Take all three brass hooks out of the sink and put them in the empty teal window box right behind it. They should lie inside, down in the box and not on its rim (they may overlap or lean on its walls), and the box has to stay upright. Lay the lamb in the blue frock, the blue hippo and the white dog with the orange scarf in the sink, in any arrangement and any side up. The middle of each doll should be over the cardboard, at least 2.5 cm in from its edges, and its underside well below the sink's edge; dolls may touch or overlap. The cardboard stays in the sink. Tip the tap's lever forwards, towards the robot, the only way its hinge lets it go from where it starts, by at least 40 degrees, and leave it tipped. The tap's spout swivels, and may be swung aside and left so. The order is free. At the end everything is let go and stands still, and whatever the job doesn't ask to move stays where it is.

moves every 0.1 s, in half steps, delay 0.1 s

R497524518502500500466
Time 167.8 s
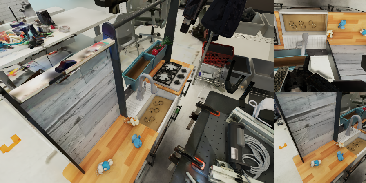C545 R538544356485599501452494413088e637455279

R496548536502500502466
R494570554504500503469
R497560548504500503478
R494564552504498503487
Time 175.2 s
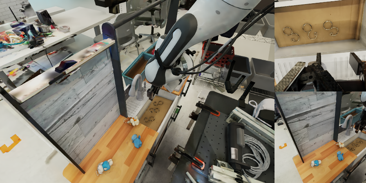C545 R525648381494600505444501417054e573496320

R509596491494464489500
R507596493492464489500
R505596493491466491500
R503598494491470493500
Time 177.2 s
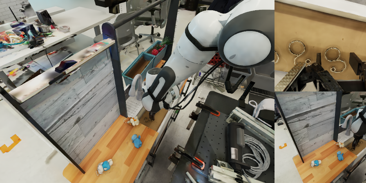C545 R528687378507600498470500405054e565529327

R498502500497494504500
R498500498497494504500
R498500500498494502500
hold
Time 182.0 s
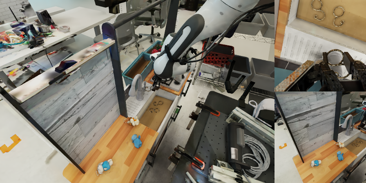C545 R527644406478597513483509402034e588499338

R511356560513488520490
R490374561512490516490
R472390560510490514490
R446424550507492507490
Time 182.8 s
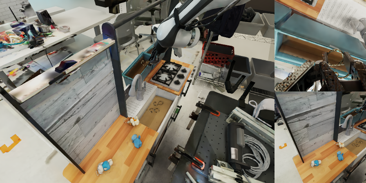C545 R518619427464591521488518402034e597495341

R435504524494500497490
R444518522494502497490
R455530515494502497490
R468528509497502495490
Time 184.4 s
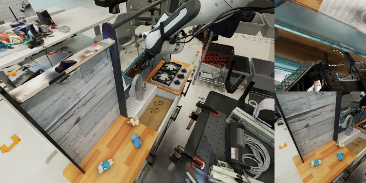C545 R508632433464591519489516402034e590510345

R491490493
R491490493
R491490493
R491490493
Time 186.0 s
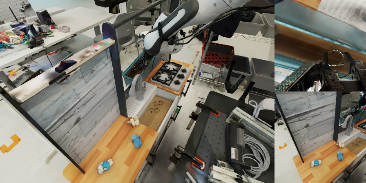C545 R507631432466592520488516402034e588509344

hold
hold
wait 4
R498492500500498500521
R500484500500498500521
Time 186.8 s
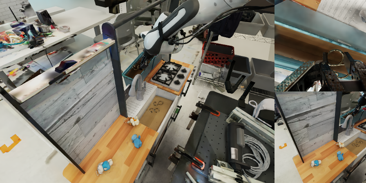C545 R507631432465592520488516402034e589509344

R511452492498500500521
R523422485498502498514
R546430463493508493505
R564448443486514488500
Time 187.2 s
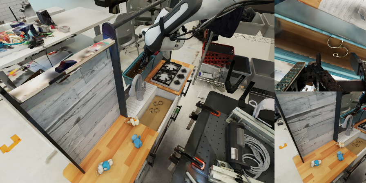C545 R508624431466592519487515402055e590503342

R578472429482518483500
R578506429485520481500
R570532430487522480500
R561550433487522480500
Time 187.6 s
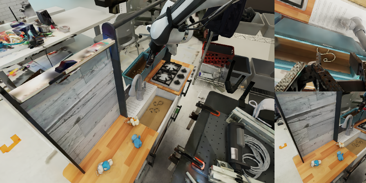C545 R519622421474596513479507403055e592495338

R542542452492516485500
R530550462494514487500
R527558470496512489500
R525570471496514487500
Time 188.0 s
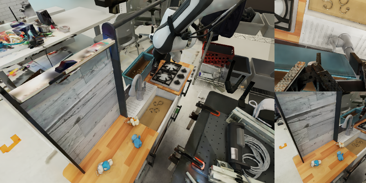C545 R525630412482598508472503404055e590493335

R517562482498510490500
R513572484500510490500
R510580485500510490500
R513590484500512490500
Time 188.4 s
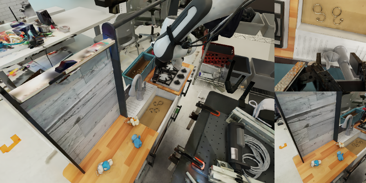C545 R529639406488599505467500406055e587496335

R507576493501508492500
R505578493503508492500
R505582497503510492500
R505590495504512490500
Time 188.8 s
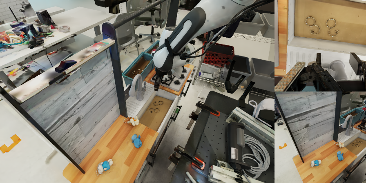C545 R533649400493600501463498407055e584501336

R500576502505510493500
R497582504505508493500
R497588504505510493500
R502596500505510493500
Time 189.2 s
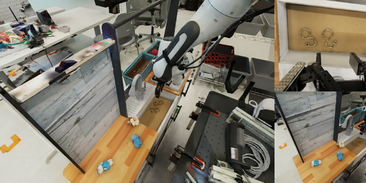C545 R536659396498600498458498409055e580507336

R497582508507508495500
R494588511507508495500
R491594517505508493500
R491602517505510493500
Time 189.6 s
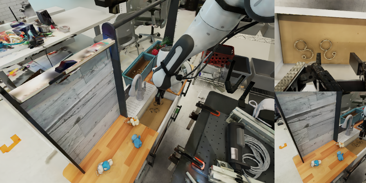C545 R538670392502600496454498411055e577515337

R489608519505508493500
R489604521505506495500
R486592522505506495500
R484574524505504497500
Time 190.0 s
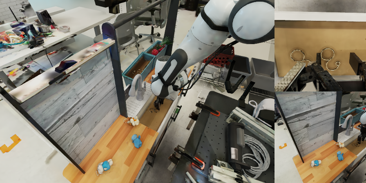C545 R539683391506600496451499413055e575525338

R484562524
R482552524
R484546522
R485542520
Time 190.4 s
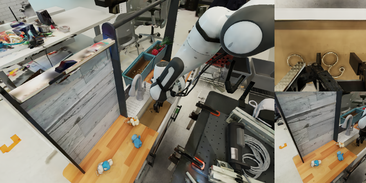C545 R538689392506600496450500414055e574532338

R487538518
R487536516
R489536517
R490536515
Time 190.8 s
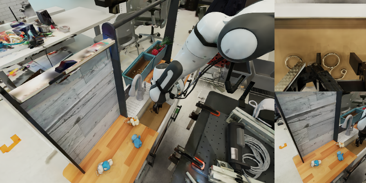C545 R538692392506600496450500414055e574535338

R490534515
R490528515
R490524515
R490520515
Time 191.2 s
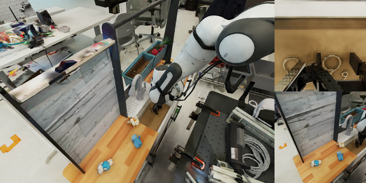C545 R538694392506600496450500414055e574537338

R492518515
R492516515
R492516515
R492516513
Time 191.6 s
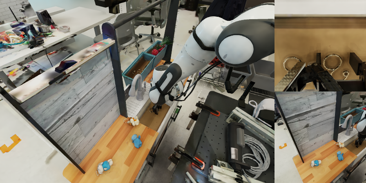C545 R538694393506600497450500414055e574538338

R493512507
R493508503
R498504500
R500504498
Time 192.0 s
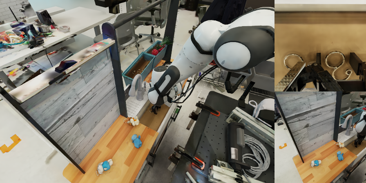C545 R536696395507600498450502413055e573540337

R505504497
R505502497
R505502497
R505502497
R505502497
R505502497
R505502497
R505502497
R505502497500500500460
R505502497500500500460
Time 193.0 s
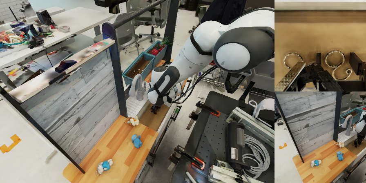C545 R536695395507600498450502414052e573540337

R503504494498500500460
R502506490498500500460
R502508488498500500466
R502508488498500500466
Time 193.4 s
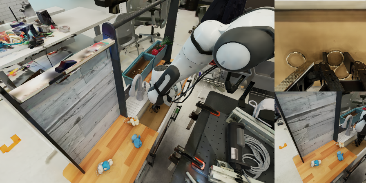C545 R536695396507600499450502414034e573540337

R502508488498500500466
R502508488
R502508488
R502508488
R502508488
R504462488499496504490
R508416487503492509490
R508370487504488513490
R504330490507486517490
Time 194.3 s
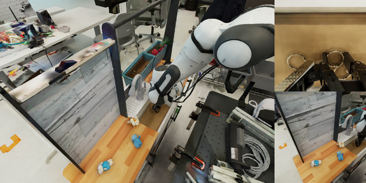C545 R538692395505600500450503413034e574535337

R500348490504486515490
R501338496505484517490
R499334506507482519490
R493332529511478522490
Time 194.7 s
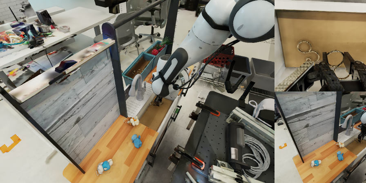C545 R537674397498600503454502411034e578519339

R489328547514476525490
R484330564516474525490
R480334574518472525490
R477340579521470523490
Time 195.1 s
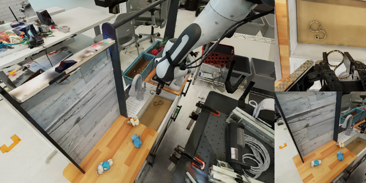C545 R535654407486599508461502408034e587505341

R477344581523470524490
R473348581523472522490
R471352583523472520490
R457366582524474518490
